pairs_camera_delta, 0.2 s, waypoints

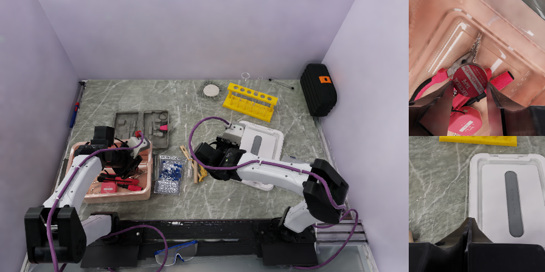R 95 29 918, 31 -56 77, 94 28 -17, 0. L -273 120 943, 38 17 91, 64 66 -39, 41. Camera 965, 2 -52 -86

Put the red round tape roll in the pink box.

R: position x=+0 y=+0 z=+0 rotation rx=-0.4 ry=-0.3 rz=+0.1 | L: position x=-3 y=+7 z=+24 rotation rx=+0.4 ry=-0.3 rz=-1.4 grip=-41
